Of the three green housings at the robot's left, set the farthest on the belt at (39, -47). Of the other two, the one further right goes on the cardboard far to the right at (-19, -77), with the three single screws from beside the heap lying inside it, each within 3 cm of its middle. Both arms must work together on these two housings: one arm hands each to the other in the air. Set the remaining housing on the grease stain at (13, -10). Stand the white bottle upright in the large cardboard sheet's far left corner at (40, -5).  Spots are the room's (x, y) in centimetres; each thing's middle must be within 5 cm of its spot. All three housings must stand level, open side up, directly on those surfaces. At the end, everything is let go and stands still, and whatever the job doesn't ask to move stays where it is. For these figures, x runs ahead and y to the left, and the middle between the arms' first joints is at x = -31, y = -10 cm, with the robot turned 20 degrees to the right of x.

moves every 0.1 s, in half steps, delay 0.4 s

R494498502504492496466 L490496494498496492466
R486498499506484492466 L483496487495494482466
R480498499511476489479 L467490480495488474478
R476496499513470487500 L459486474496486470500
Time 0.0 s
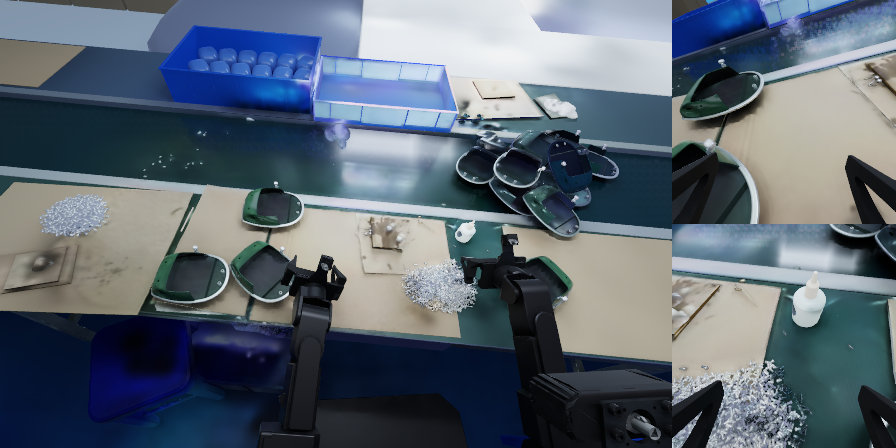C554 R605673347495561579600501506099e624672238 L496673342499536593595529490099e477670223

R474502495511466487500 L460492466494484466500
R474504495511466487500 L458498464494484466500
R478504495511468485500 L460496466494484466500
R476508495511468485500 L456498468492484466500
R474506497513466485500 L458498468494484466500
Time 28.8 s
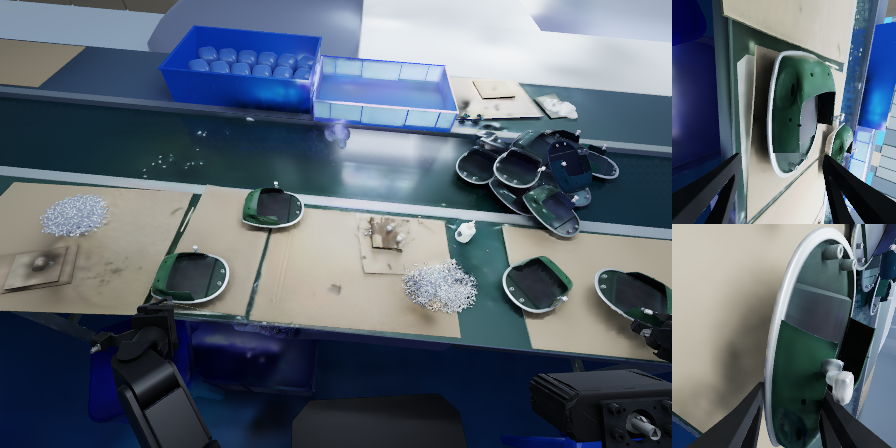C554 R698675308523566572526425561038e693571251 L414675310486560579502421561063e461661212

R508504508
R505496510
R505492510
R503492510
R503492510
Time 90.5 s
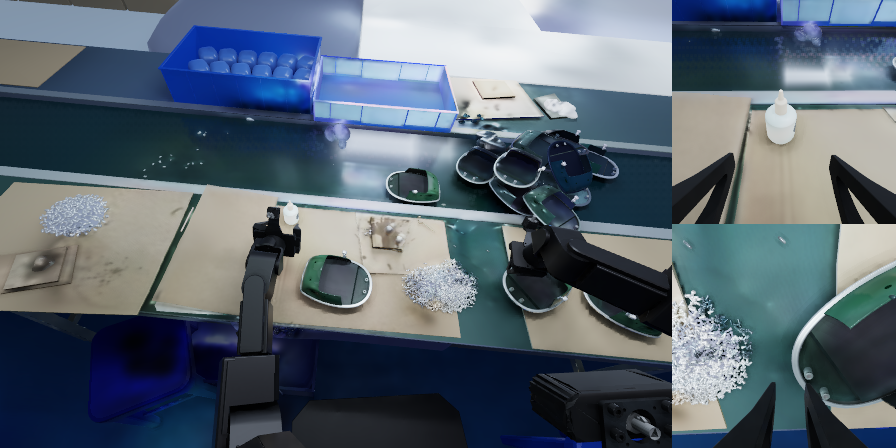C554 R622674338502600509598499483021e673608288 L474672370512541591599500487074e462661249

R431508519500488500500
R433506521502488498500
R431506519500488500500e446496545
R431508519500488500500e444494543
R433506521500488500500
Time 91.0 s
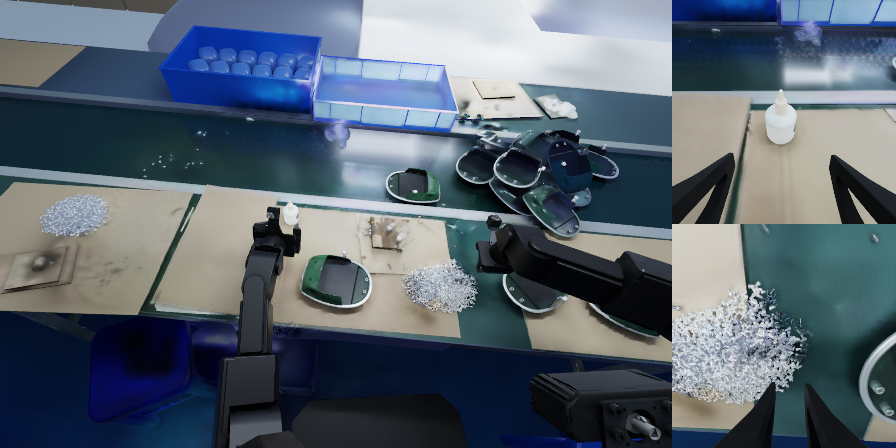C554 R603677341501600507600500495021e661612299 L474672370512541591599500487074e462661249

R433508519500488500500
R433510519500488500500
R433508521500488498500
R433508521500490498500
R433506521502488500500
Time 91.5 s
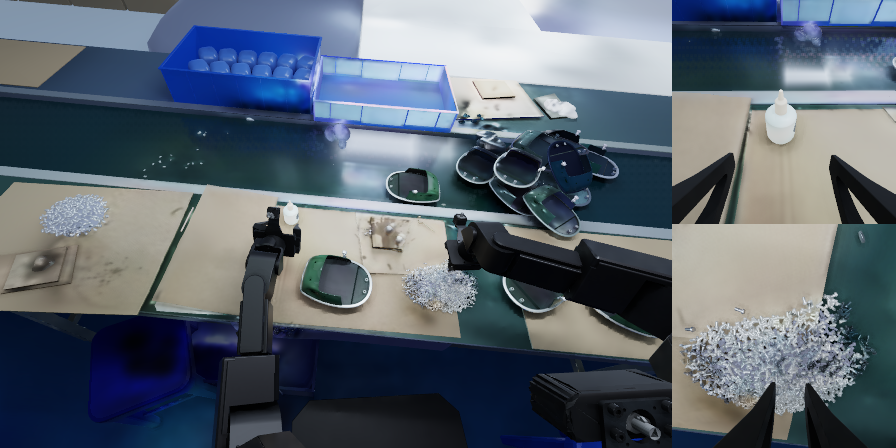C554 R587680343499600505600500505021e649614307 L474672370512541591599500487074e462661249

R461502516502494500500
R471506517502496498500e465490516
R469510518502496498500e463490516
R467510516500496498500
R472504509
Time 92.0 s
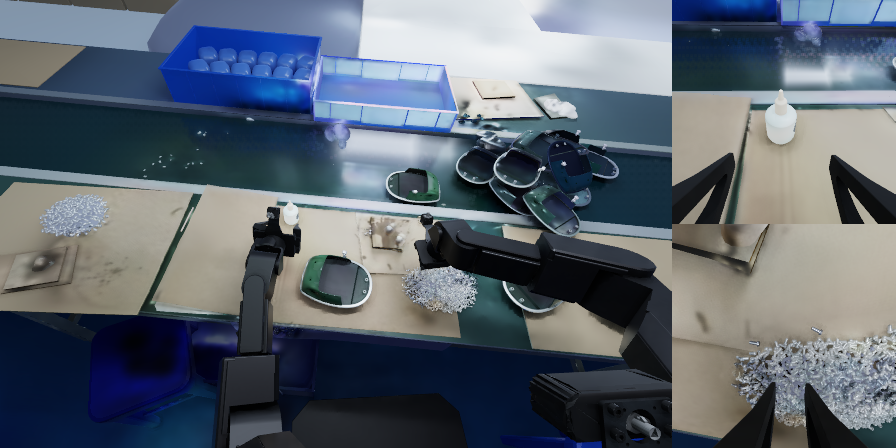C554 R569684345498600503599502516021e634616314 L474672370512541591599500487074e462661249

R488510507
R494516506
R492516504
R488516499
R492518498498498500500
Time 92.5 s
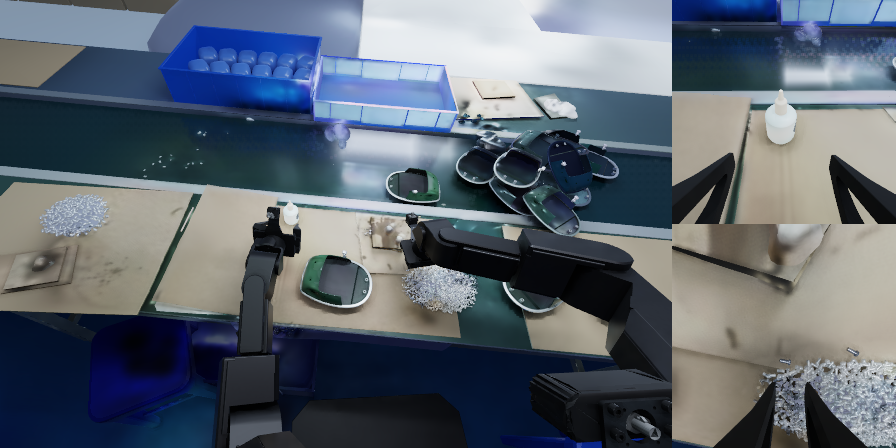C554 R563686348499600504598500519021e627616316 L474672370512541591599500487074e462661249

R494518500
R494516500
R494514500
R496508498
R498504498
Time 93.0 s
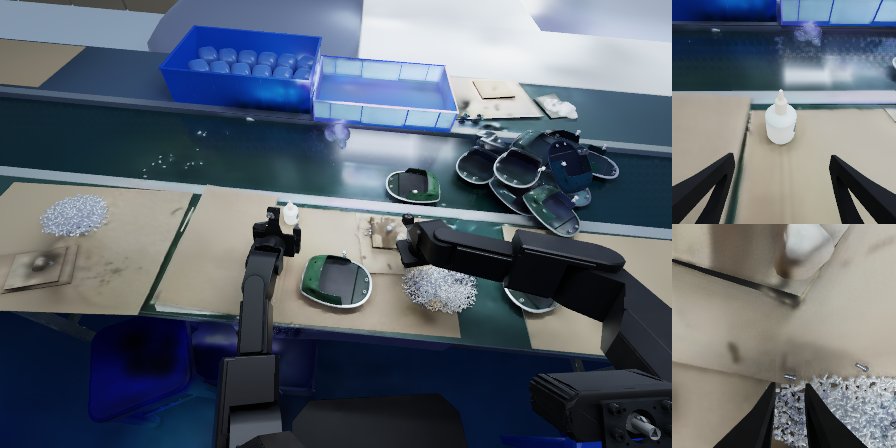C554 R561689349499600505598500519021e624617316 L474672370512541591599500487074e462661249

hold
hold
R502504496
R508508492
R508508492
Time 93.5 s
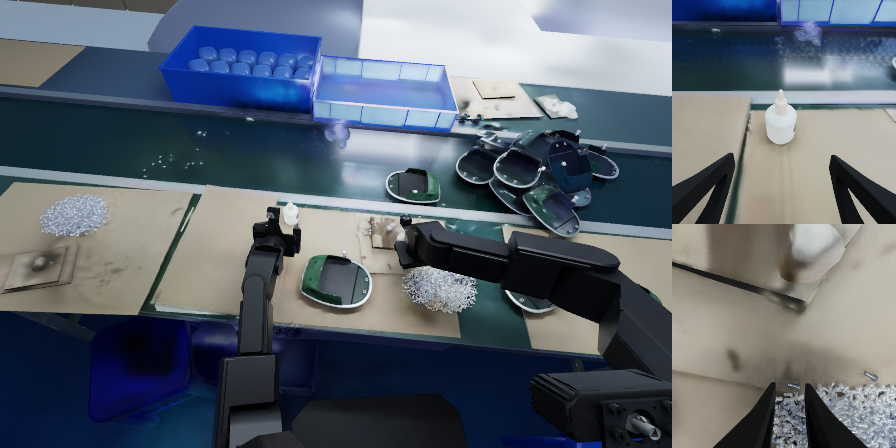C554 R561691349499600504598500519021e623619316 L474672370512541591599500487074e462661249

R506510494
R502510498
R502514498
R504516498
R508516500
R506514502
R500500500
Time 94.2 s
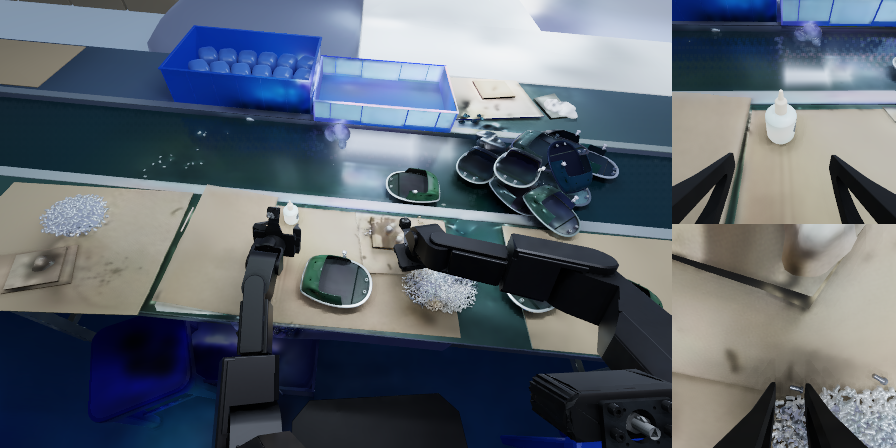C554 R560693348499600504598501520021e623620315 L474672370512541591599500487074e462661249

R500500500500500500500
hold
hold
R500500500500500500485
R500502500500500500485
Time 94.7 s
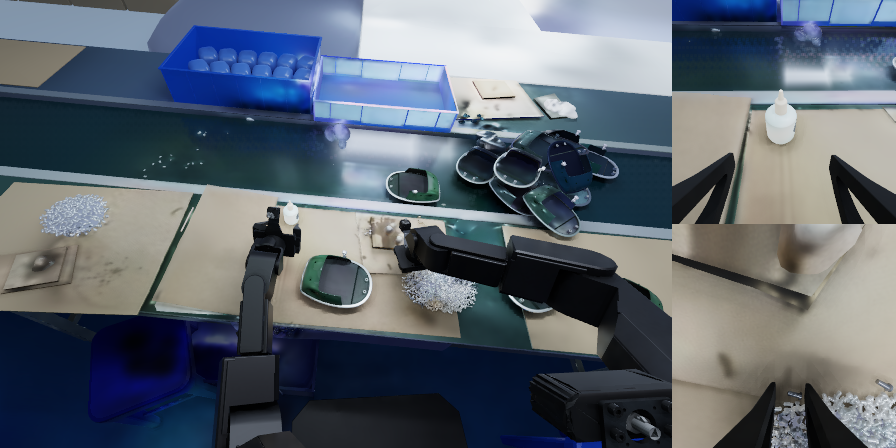C554 R561694348499600504598500519021e623620315 L474672370512541591599500487074e462661249

R500502500500500500493
hold
hold
hold
R500480506
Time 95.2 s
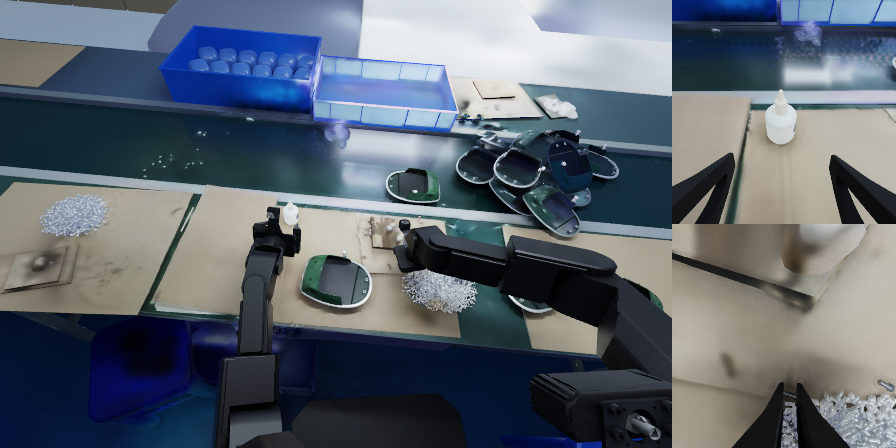C554 R561694348498600504598501520009e623620315 L474672370512541591599500487074e462661249

R497456512
R519446525504504500500
R542444538506508502500
R556454533504508502500
R572466536504512500500
R566466535504510502500
R561466531504510502500
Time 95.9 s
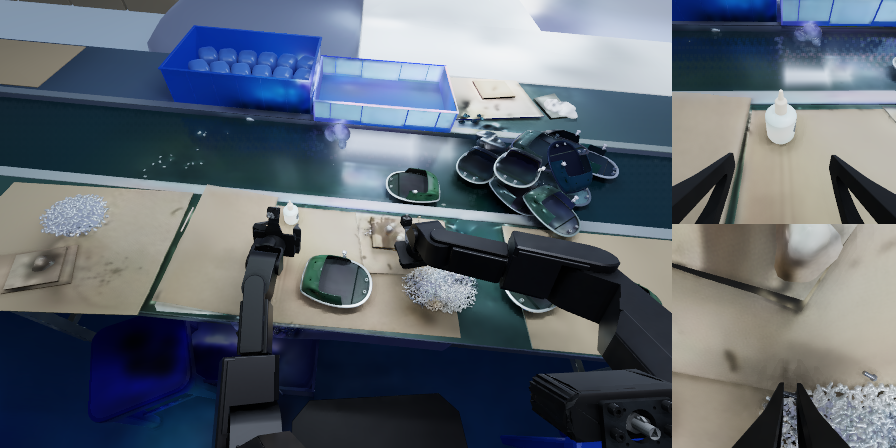C554 R563689350499600504598500518009e625617316 L474672370512541591599500487074e462661249

R567468531506512502500
R567468531504510502500
R565468531504510502500
R569468531506512500500
R571468528506512502500
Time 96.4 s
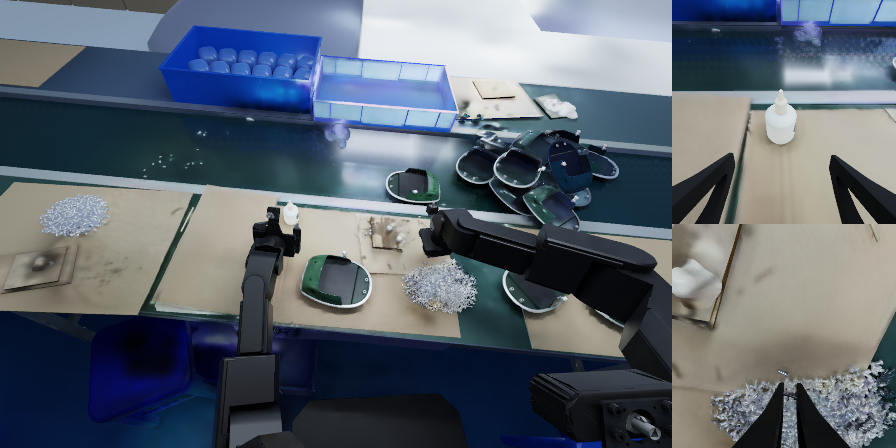C554 R579686357501600505600499508009e635613314 L474672370512541591599500487074e462661249

R575470524504512502500
R577470520504514500500
R575470516504514500500
R573472514504512502500
R576472510506512502500
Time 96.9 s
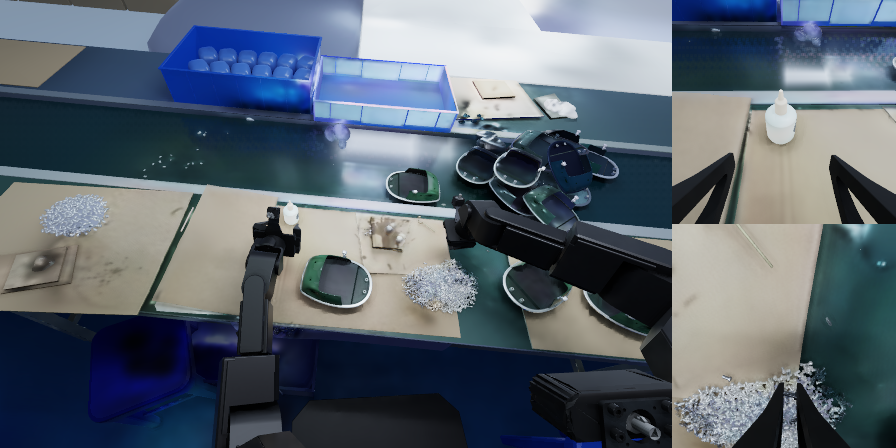C554 R595682361501600507600499500009e646610311 L474672370512541591599500487074e462661249

R576472504506512500500
R574476500504512500500
R568476497504510502500
R566476495506510502500
R568476495504510502500
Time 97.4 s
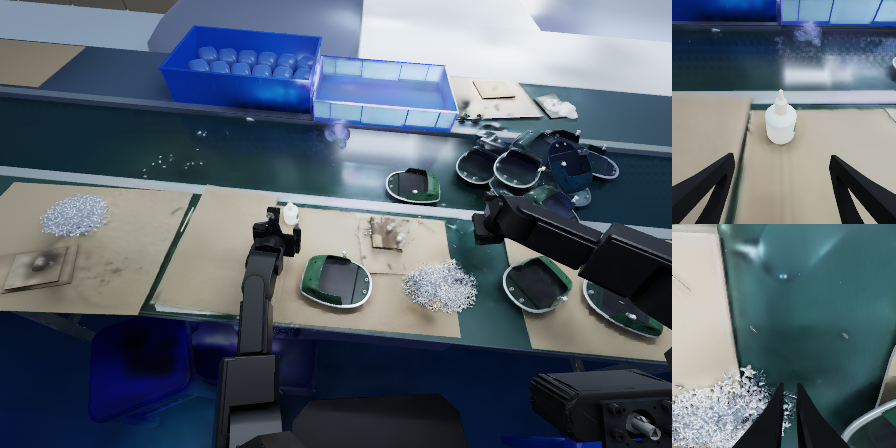C554 R614679364503600508599498489009e656606305 L474672370512541591599500487074e462661249

R571480488502510502500
R571482488504512502500
R571484486504512502500
R569484481504510502500
R565484479504510502500
